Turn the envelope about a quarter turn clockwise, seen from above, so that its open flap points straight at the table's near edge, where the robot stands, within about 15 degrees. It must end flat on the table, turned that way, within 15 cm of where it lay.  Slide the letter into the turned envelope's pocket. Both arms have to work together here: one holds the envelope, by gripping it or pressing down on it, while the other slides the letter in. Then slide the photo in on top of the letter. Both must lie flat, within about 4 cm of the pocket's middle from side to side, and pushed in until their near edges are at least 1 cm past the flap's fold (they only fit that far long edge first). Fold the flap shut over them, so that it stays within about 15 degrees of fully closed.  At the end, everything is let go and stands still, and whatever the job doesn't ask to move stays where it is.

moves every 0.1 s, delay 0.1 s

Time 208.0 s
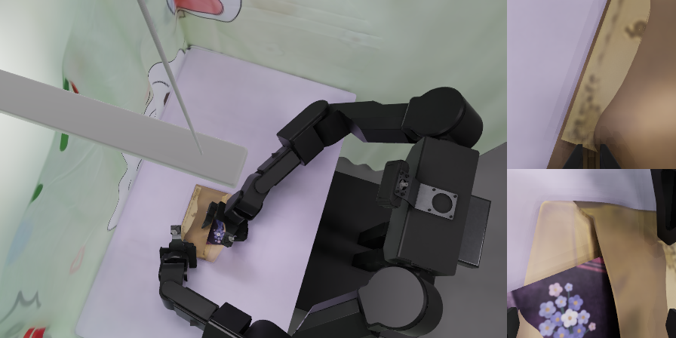C574 R471826291445573459418459539089e545782372 L447828286497583555600501503010e500762215

R490508508 L505506501
R488507509502502498500 L505506501
R488508510502502498500 L505506501
R488507509 L505506501
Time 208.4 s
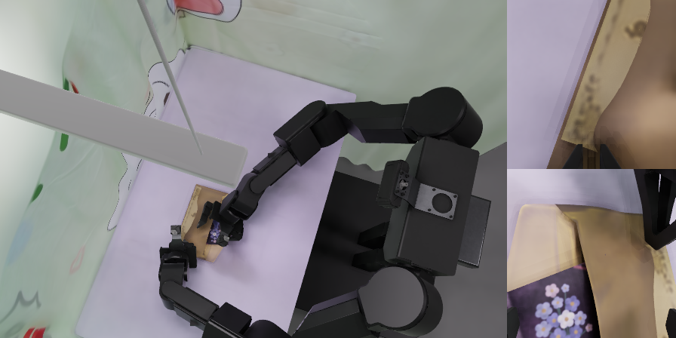C574 R466825292444573460418458539089e542781371 L447828286497583555600501503010e500762215

R488508510 L505506501
R490508510501502498500 L505506501
R493508510500502498500 L505506501
R497507509500502498500 L505506501
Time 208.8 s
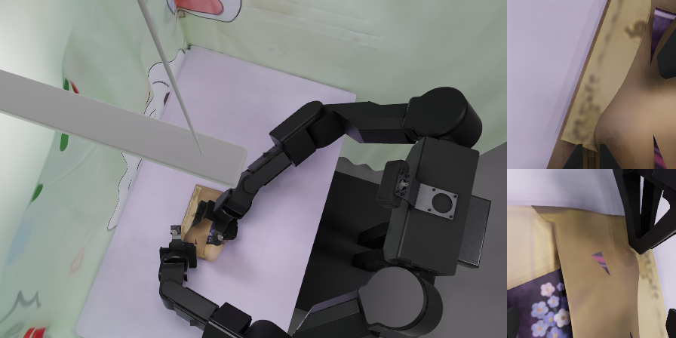C574 R463825292444572459418458538089e540779370 L447828286497583555600501503010e500762215

R499506508501502497500 L505506501
R499505508501502497500 L505506501
R499503508 L505506501
R500501507 L505506501
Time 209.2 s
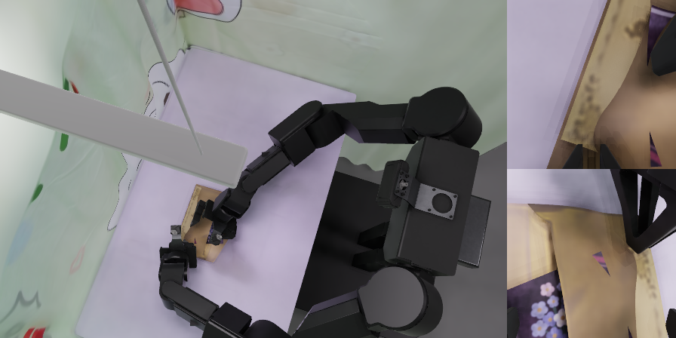C574 R462825293445573460417458538089e540778370 L447828286497583555600501503010e500762215

R500499506 L505506501
R503495505 L505506501
R506492504 L505506501
R513492501 L505506501
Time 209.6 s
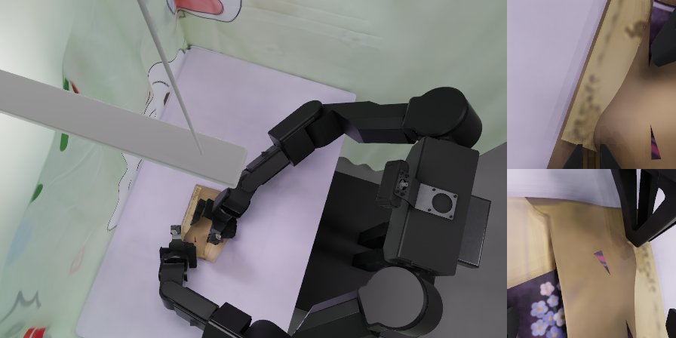C574 R463824293446574461417459538089e540778371 L447828286497583555600501503010e500762215

R517495503 L505506501
R518500505 L505506501
R516504503 L505506501
R513503502 L505506501
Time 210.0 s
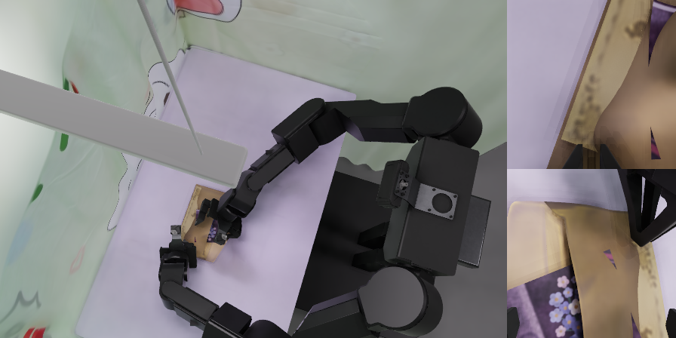C574 R467823293445574461417459537089e542779373 L447828286497583555600501503010e500762215

R512502503 L505506501
R512504505 L505506501
R513506505 L505506501
R510507505 L505506501
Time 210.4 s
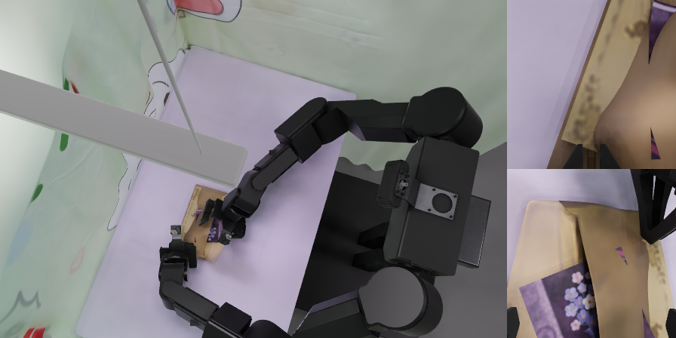C574 R470823293445574460417459538089e544781374 L447828286497583555600501503010e500762215

R508507505 L505506501
R505506505 L505506501
R505505505 L505506501
R505505504 L505506501
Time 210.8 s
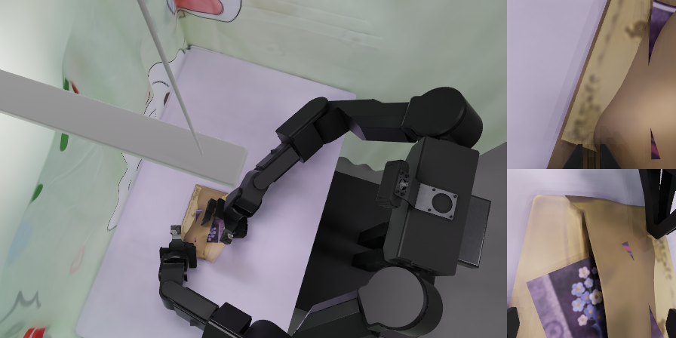C574 R471823294445574460417459538089e545782374 L447828286497583555600501503010e500762215

R505505505 L505506501
R505505504 L505506501
R504504503 L505506501
L505506501
L505506501
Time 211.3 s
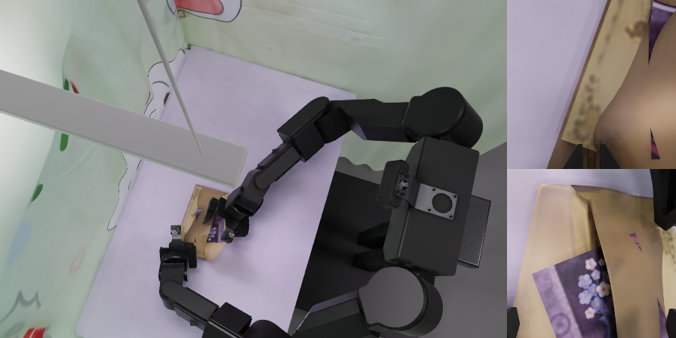C574 R472825294446574461417460538089e546782375 L447828286497583555600501503010e500762215

L505506501
L505506501
L505506501
L505506501
L505506501
R498501499 L505506501
R496502497 L505506501
R495504496 L505506501
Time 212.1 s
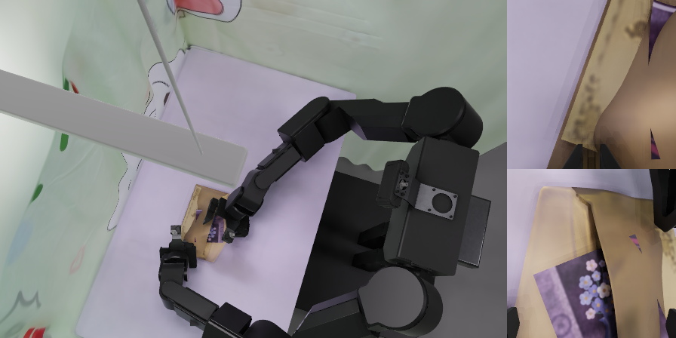C574 R472825294446574460417460539089e546782375 L447828286497583555600501503010e500762215

R493506496 L505506501
R493507498 L505506501
R494505497 L505506501
R495503498 L505506501
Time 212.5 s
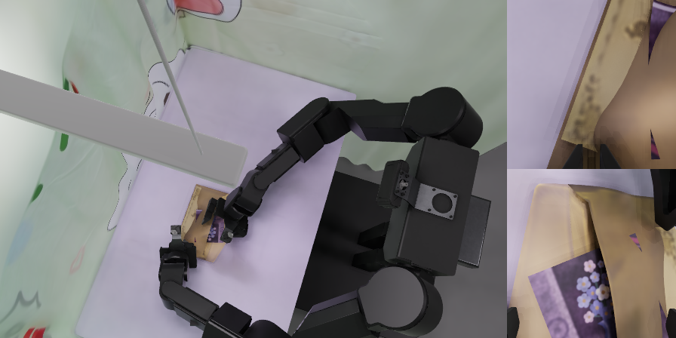C574 R471826294446574460417460539089e546782374 L447828286497583555600501503010e500762215

R495503499 L505506501
R492503500 L505506501
R490502500 L505506501
R487503502 L505506501
